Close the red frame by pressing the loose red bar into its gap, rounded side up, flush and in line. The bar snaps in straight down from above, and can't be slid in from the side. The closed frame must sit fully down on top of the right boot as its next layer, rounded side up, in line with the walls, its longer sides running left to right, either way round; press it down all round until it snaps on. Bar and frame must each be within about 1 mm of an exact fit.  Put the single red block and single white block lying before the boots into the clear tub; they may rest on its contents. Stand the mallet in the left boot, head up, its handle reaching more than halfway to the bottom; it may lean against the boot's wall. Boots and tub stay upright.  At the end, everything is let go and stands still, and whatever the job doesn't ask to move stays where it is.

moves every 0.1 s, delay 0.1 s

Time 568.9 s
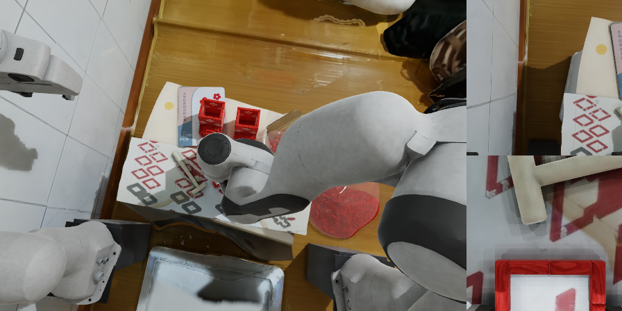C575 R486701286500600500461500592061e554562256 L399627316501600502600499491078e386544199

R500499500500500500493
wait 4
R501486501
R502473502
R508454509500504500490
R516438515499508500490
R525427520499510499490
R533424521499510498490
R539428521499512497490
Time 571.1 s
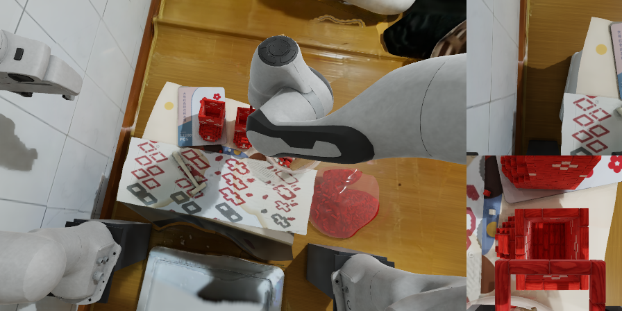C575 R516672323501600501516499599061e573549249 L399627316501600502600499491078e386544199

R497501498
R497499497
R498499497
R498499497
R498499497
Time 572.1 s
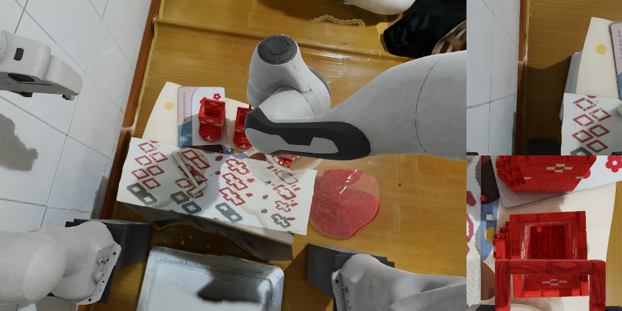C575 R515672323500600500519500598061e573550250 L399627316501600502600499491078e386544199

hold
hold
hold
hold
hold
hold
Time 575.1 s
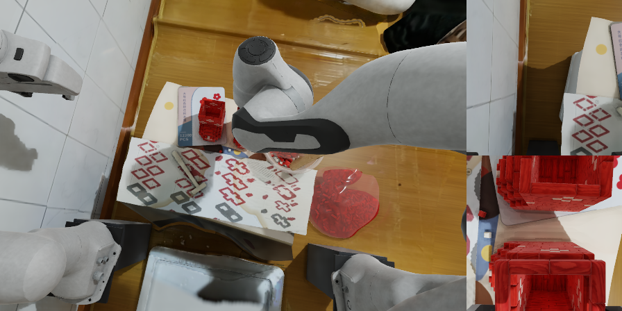C575 R507676324501600499513501599061e569554255 L399627316501600502600499491078e386544199

R498509501
R497510502
R497510502
R498511501
R499510501
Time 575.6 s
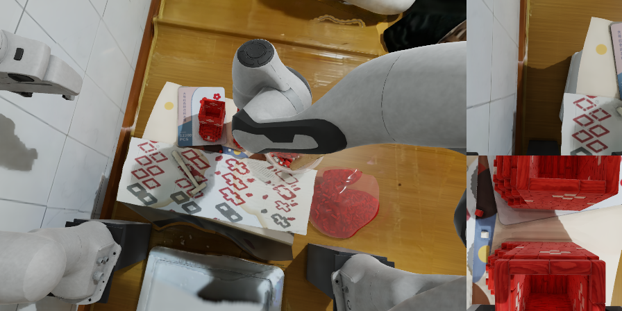C575 R506678324501600499513501599061e569555256 L399627316501600502600499491078e386544199

R500509500
R499507501
R499505501
R499505500
R499505500
R499505500
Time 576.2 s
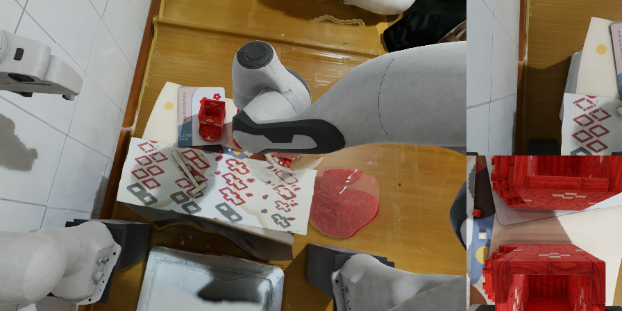C575 R506679325501600499513501599061e568555257 L399627316501600502600499491078e386544199

R500505500
R500505500
R500505499
R500505499
R500505499
R500507499
R500509499
R500511499
R500513498
R500513498
R500513498
R500513498
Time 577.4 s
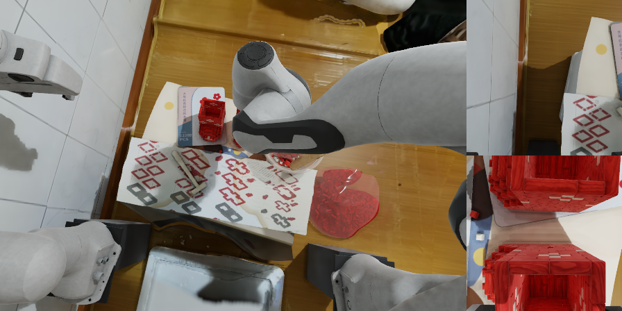C575 R506679325501600500513500599061e568556257 L399627316501600502600499491078e386544199

R500513498
R500513498
R500513498
R500513498
R500513498
R500506499
R500499500
R500500500499500501515
R500500500499500501515
R500500500499500501513
hold
R500496501
R500496501
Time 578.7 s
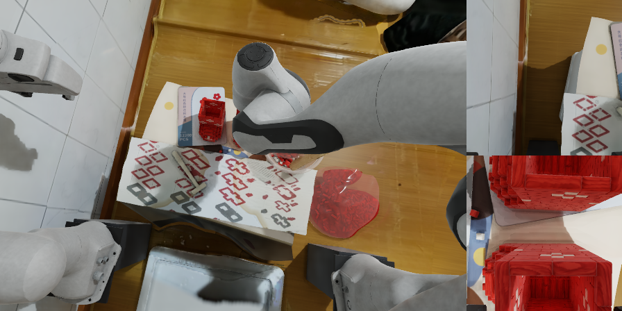C575 R506680325501600500513500599076e568556257 L399627316501600502600499491078e386544199

R499482500500499500500
R498469498500497500500
R492459489499485497500
R487454480499474494500
R483463473499467492500
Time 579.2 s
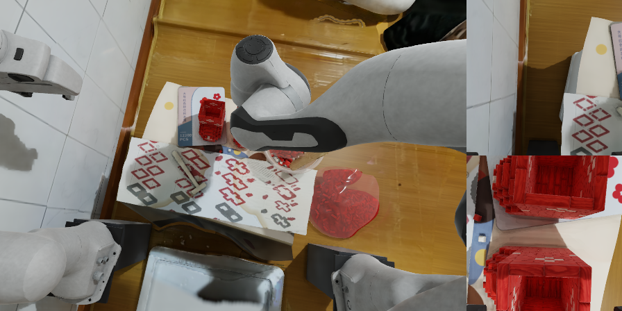C575 R504673325501600501502499600076e568554255 L399627316501600502600499491078e386544199

R482475470500463491500
R484487470501461490500
R484494471502460490500
R485498472503459490460
R485501472504459490460
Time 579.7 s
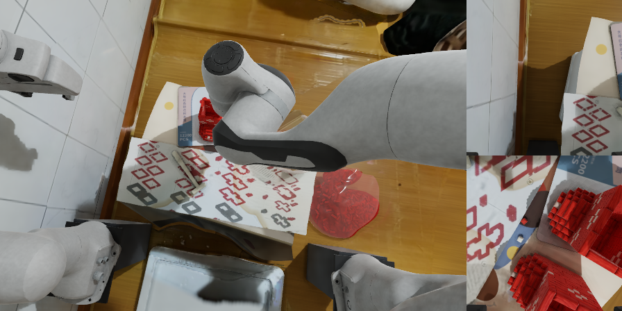C575 R494667316508600506456498590060e567552250 L399627316501600502600499491078e386544199

R485508472505459490460
R485515471505459490480
R486535474505463492500
R487553477504468494500
R491562483503475496500
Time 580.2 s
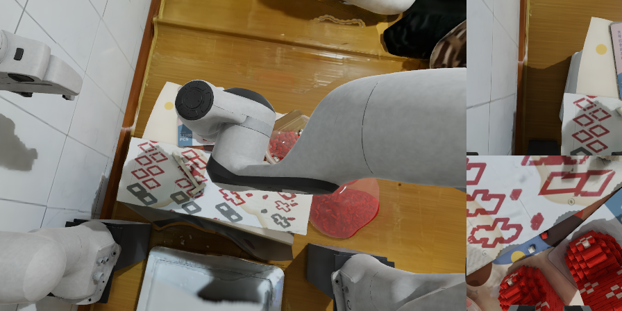C575 R487673308512598518419499559016e562554251 L399627316501600502600499491078e386544199

R495564488502481497500
R498545494501489499500
R499525498501495499500
R498507502
R497498504
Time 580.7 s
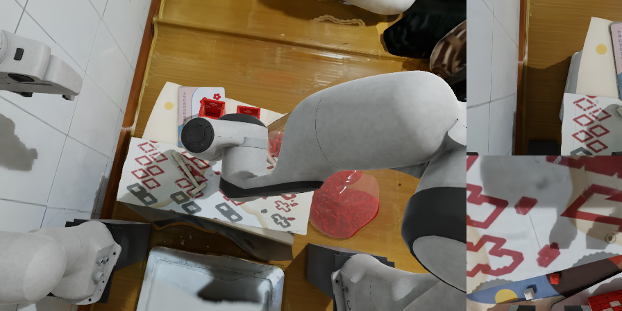C575 R486690304511598519411501546016e557561257 L399627316501600502600499491078e386544199

R497496503
R499497501
R500499500
hold
R502499500
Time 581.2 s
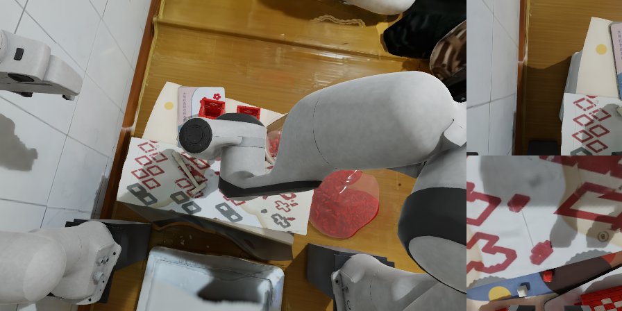C575 R485690305511597521411500545016e557561257 L399627316501600502600499491078e386544199

R502498500
R502498500
R501498500
R501498500
R501498500
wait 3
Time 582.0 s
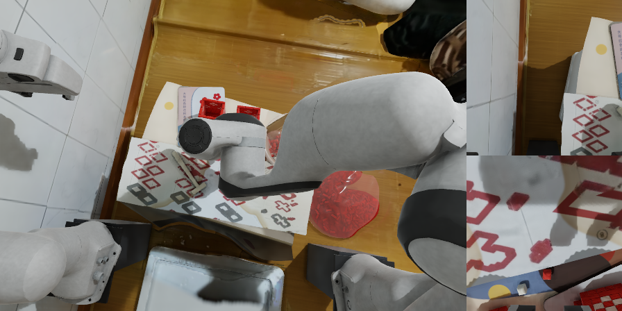C575 R485689305511597522411500545016e557561257 L399627316501600502600499491078e386544199

R502500499
R502500499
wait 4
R500503498496499502500
R500506498492498504500
R500511497486497507500
R498516497482496510500
R496520498482496510500
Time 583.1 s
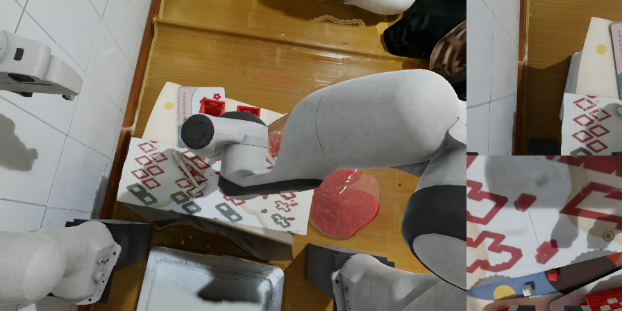C575 R487690304510598514410502544016e558561259 L399627316501600502600499491078e386544199

R494523498484496510500
R492523498488497509500
R489522498491498508500
R488519500493498506500
R487517501495499506500
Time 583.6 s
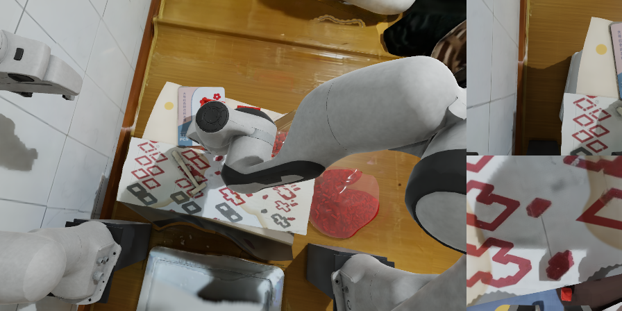C575 R488696303505600503409503541016e562565264 L399627316501600502600499491078e386544199

R487514502496499505500
R487514503497499505500
R488515504497499505500
R488515505497499505500
R489513505498499505500
